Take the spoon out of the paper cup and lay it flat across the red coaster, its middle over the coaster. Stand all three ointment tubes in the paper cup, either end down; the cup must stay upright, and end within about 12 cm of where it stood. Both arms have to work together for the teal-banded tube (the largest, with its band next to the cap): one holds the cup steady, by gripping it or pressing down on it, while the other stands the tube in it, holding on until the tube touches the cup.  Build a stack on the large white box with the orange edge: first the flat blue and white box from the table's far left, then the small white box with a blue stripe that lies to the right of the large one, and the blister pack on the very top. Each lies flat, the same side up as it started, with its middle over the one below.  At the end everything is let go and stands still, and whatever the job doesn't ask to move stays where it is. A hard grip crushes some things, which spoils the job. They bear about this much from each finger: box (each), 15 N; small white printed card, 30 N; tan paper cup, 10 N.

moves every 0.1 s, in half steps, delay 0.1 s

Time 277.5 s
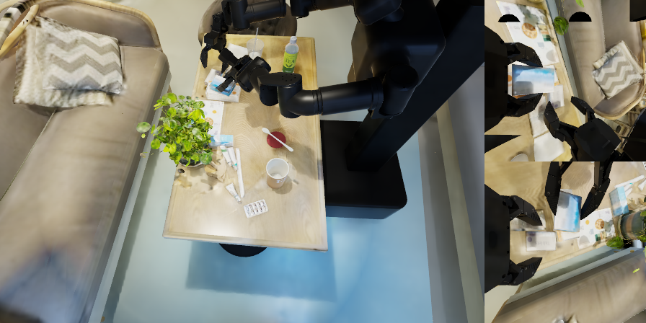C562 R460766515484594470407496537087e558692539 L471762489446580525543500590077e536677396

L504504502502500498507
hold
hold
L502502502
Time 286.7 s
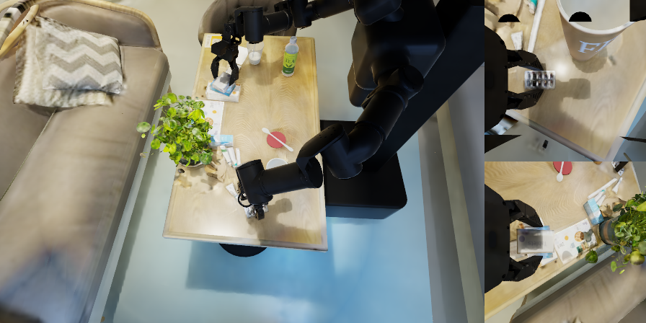C562 R473756488481594472415499553080e560700532 L511780339500600500534500406053e559657334

R500488500 L502490504502500500495
R502474502 L502480504500500500505
R500460502 L498460502
R500452502 L496446504
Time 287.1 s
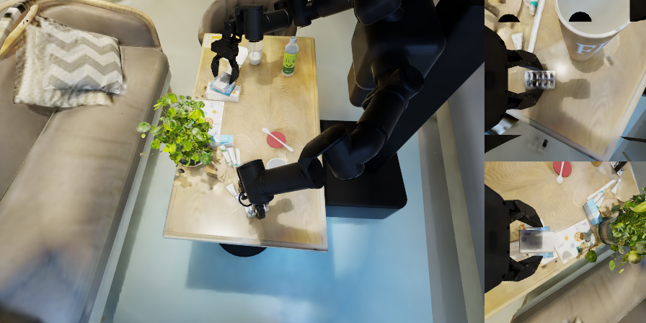C562 R474753488482594472416499554080e560699533 L511777340501600500534499406053e560656334

R500454502 L494460502
R498460502e494490502 L494482502
R498470502e496494500 L500494502
R500480498 L500496502
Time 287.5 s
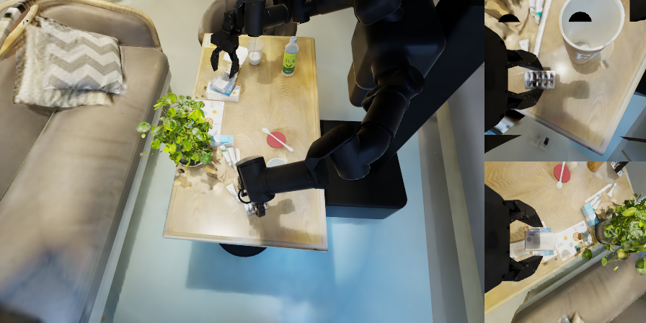C562 R474745489482594473416499554080e558696535 L511771340500600500534500406053e562653332

R500482498 L500496502
R500484500
R500484500
R500486500
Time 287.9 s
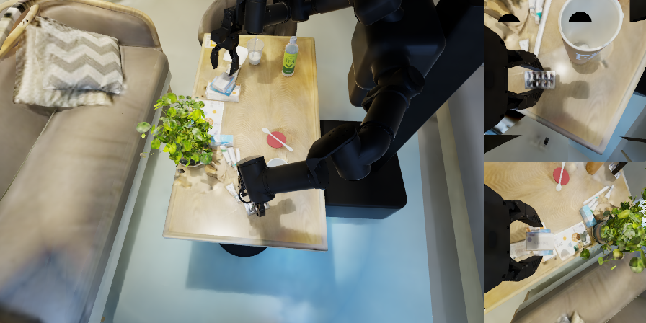C562 R474742489482594472416499553080e557694535 L511771340500600500534500406054e562653332

R500486500
R500486500
R500488500
R500494500
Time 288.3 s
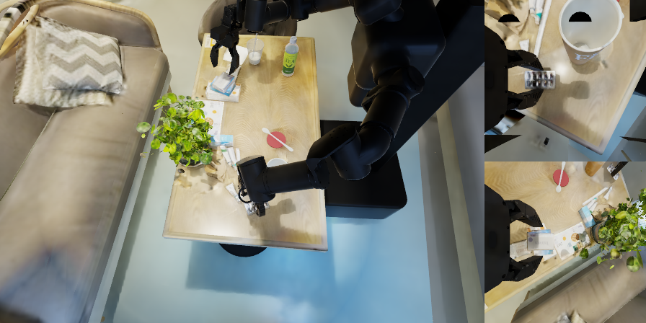C562 R474740489481594473416499553080e557693536 L511771340500600500534500406054e563653332

hold
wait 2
R503494516 L491494517502500502500
R505488536 L485488533502498504500
R505482556 L474484552503496508500
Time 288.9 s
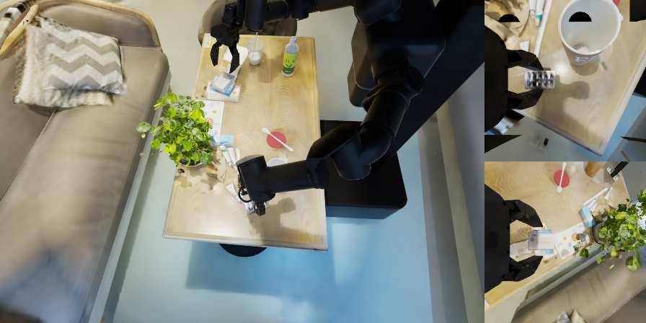C562 R475739491481594473415499553080e557692538 L511770342500600500535501406054e563653332

R508480566 L471484565505496508500
R508480568 L473486566505498508500
R508480568 L473488566502498506500
R508478568 L474488572504498506500
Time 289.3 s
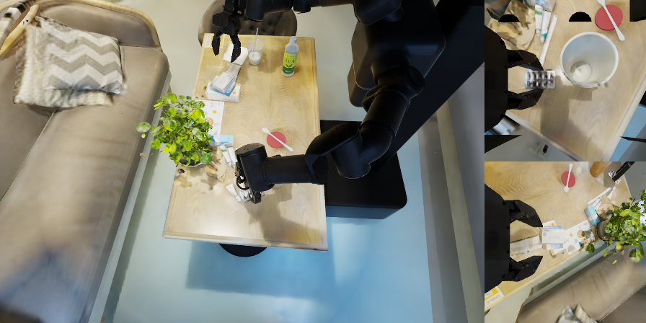C562 R476735504481594473415499553080e561690546 L505768354495600503538505408054e562651333

R508478570e524472550 L474490570504498506500
R510480567e526470550 L480492568
R506476574 L480492570502500504500
R506476568 L480492570502498504500
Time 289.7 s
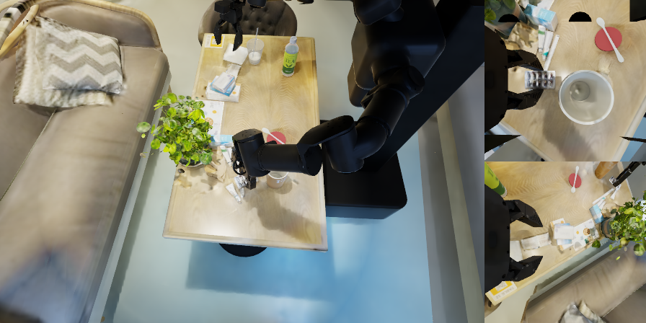C562 R478731517482594472415499553080e566686555 L500765368491599505540508409054e558650336

R505482554 L484494570504498502500
R503488540 L482492574504500504500
R505492530e514478521 L482492570502498504500
R504496518e509480517 L484492572502498502500
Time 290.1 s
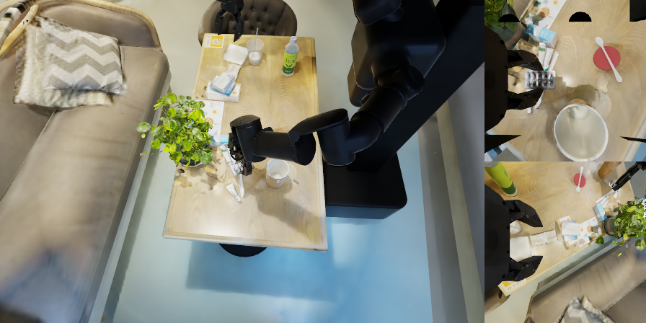C562 R479727527481594472415499553080e569683560 L496763381488599508541512410054e554649340

R499496512 L484492574504498502500
L486492571
L486492571502500504500
L484492574504498504500
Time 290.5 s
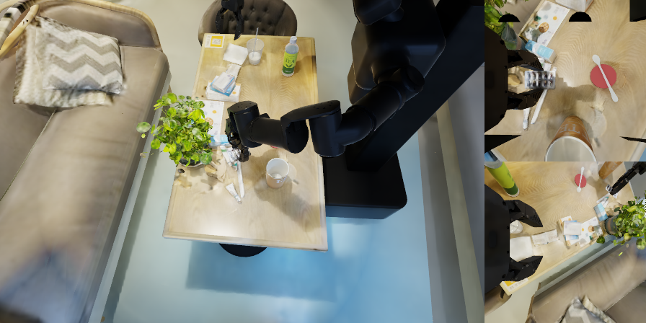C562 R480727529481594473415499553080e570680562 L492761396487599509543514411054e549648346

L488492573
Re501488506 L486490571504498502500
Re501486506 L484490572
R498498504 L486490569504498504500
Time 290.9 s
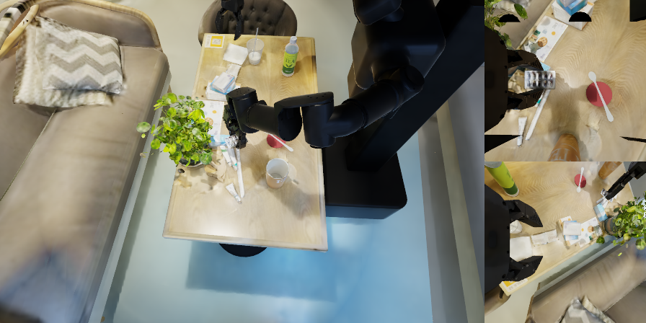C562 R479727528481594472415499553080e570680562 L490758410485598512545518412054e545648353

R500500498 L486490571e483510532
L486490573504498502500
L486490575506498501500
L486490571504498504500
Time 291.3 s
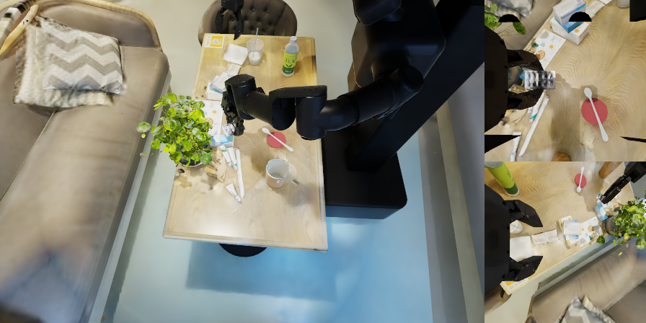C562 R479727529481594472415499553080e570679563 L487756424483598514546521414054e541649360

L486490571504496504500
L488490573
L486488571504498502500
L486488573506496501500
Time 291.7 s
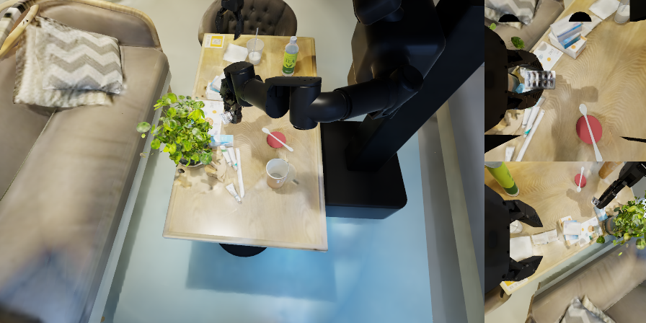C562 R479727529481594473415499553080e570679563 L484753438481597517547524415054e538650368

L486490571506496501500
L488490571506498501500
Re502490506 L488488571506496501500
Re502490506 L488488571504496502500
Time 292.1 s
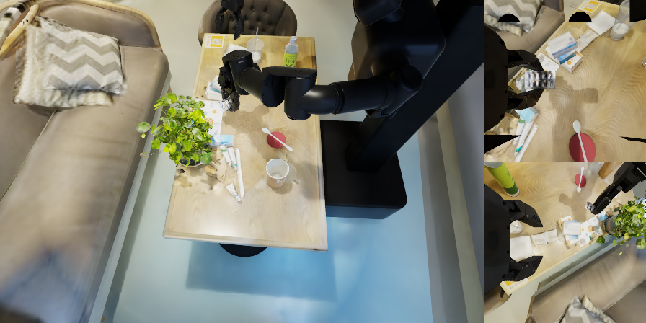C562 R479727528481594472415499553080e570679563 L481751452480596520549528418054e535651377

R500498504 L488488573504496502500
L486488573506496501500
L486488571508496501500e495526541
L488490571508496501500e495532539
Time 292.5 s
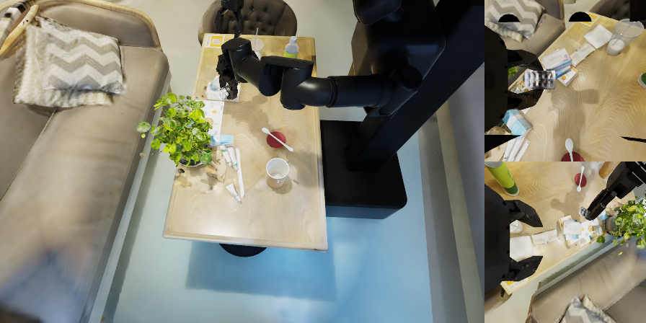C562 R479727529481594473415499553080e570678563 L479748467478595523551531420054e534653387

L488490573508494501500
L490490571508494501500
L494494543506496501500
L493500535508496501500
